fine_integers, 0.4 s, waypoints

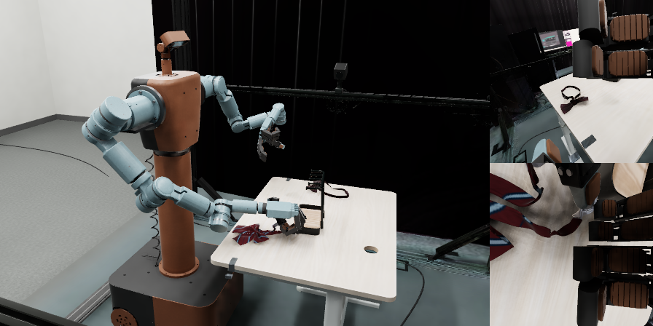R 568 -129 20, 6 1 -100, -98 17 -5, 6, tips -71 -82 98, -69 -100 104, -43 -100 95, -14 -82 62, 5 -92 53. L 357 424 156, 93 2 -38, 2 -100 -2, 147, tips -81 47 121, -118 210 87, -92 222 82, -12 82 61, 8 92 53. Camera 851 -1410 766, -32 88 -34, 94 34 0
56790,-12854,2044,-19957,23640,-477,562,-7093,-8248,9806,-6918,-9972,10432,-4336,-10013,9505,-1423,-8200,6221,542,-9208,5344,35713,42393,15601,-25862,-79,-17432,14673,-8075,4701,12070,-11803,21033,8663,-9240,22241,8199,-1207,8228,6084,830,9177,5277

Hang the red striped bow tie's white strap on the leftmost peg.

53866,-13714,9087,-19879,23634,-227,311,-7106,-8244,9815,-6922,-9981,10438,-4339,-10023,9514,-1422,-8176,6167,540,-9188,5285,36349,37100,18317,-24393,-327,-20011,13297,-7935,5164,11946,-11195,19972,9679,-8711,21261,9196,-1207,8232,6092,830,9178,5283
